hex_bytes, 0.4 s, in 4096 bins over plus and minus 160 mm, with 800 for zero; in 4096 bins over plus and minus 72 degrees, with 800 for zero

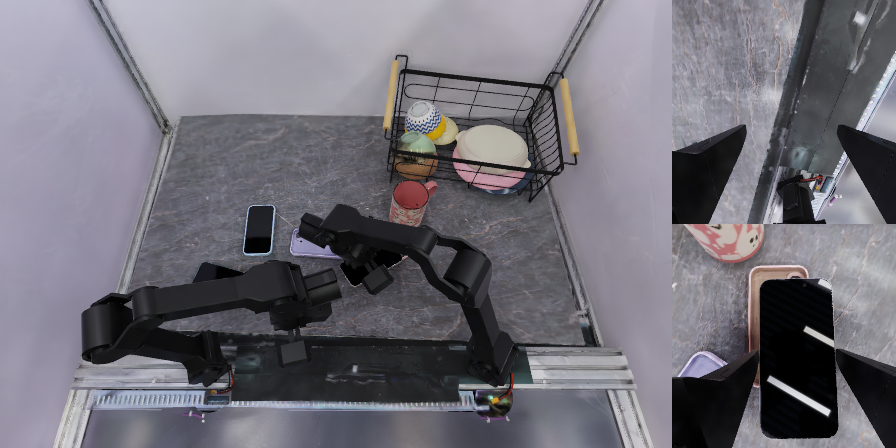R 60 895 403, 35 92 19, 50 -1 -87, 67. L -113 843 228, -1 100 -1, 22 0 -98, 85. Camera 949, -2 87 49, 100 2 0

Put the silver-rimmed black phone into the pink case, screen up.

7FA81080B7F481180D4D7800800800800800800013
